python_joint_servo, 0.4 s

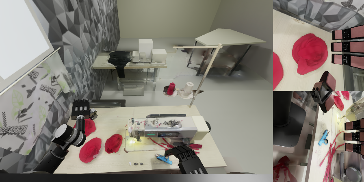R joints 58 -81 -102 -93 -1 -37 13, 267 -188 149, 32 94 -15, 86 -35 -37, 81, tips -28 90 162, -4 173 196, -9 197 172, -7 217 144. L joints 60 77 123 86 46 -55 130, 624 392 143, 64 -44 -63, -44 -88 17, 42, tips -22 -99 157, -31 -140 156, -36 -161 132, -36 -179 105. Torso joints 14. Base. Camera 107 0 884, 73 1 -68, 0 -100 -1
right.servo_j([1.019, -1.405, -1.789, -1.615, -0.024, -0.637, 0.233])
right.gripper.move(0.081)
right.move_thumb(-0.028, 0.090, 0.162)
right.move_index(-0.004, 0.173, 0.196)
right.move_middle(-0.009, 0.197, 0.172)
right.move_ring(-0.007, 0.217, 0.144)
left.servo_j([1.047, 1.346, 2.140, 1.502, 0.805, -0.956, 2.270])
left.gripper.move(0.042)
left.move_thumb(-0.022, -0.099, 0.157)
left.move_index(-0.031, -0.140, 0.156)
left.move_middle(-0.036, -0.161, 0.132)
left.move_ring(-0.036, -0.179, 0.105)
torso.move(0.014)
base.move(0.000, 0.000, 0.000)

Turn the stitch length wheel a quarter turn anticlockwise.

right.servo_j([0.923, -1.400, -1.674, -1.591, 0.116, -0.735, 0.402])
right.gripper.move(0.093)
right.move_thumb(-0.031, 0.089, 0.163)
right.move_index(0.013, 0.186, 0.208)
right.move_middle(0.008, 0.212, 0.184)
right.move_ring(0.010, 0.231, 0.154)
